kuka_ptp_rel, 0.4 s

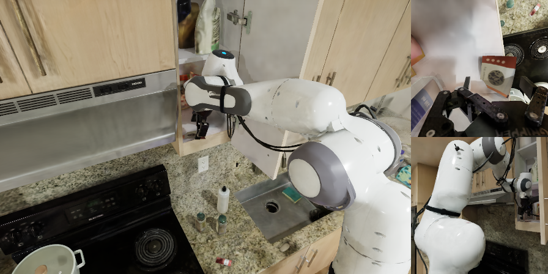R joints 11 12 -2 -96 11 125 -78, 687 140 686, 25 20 -95, -96 14 -23, 87. Camera -85 388 1282, 74 -28 -61, -34 -94 1

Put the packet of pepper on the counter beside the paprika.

PTP_REL {A1 0.21, A2 1.04, A3 -0.15, A4 -1.25, A5 -0.04, A6 0.87, A7 1.45}
GRIP(87.6)
